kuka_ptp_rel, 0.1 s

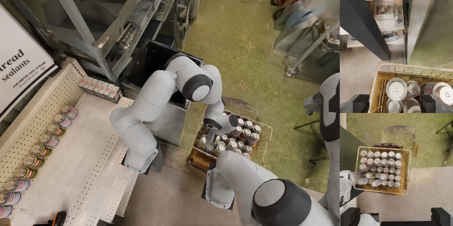R joints -11 -36 -18 -139 -11 104 23, 311 -454 429, 0 0 -100, -1 -100 0, 78. L joints -27 44 -23 -128 46 147 -134, 251 -109 -47, -7 26 -96, 100 0 -7, 56. Camera -137 25 1029, 37 14 -92, 36 -93 0

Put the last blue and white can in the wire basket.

END
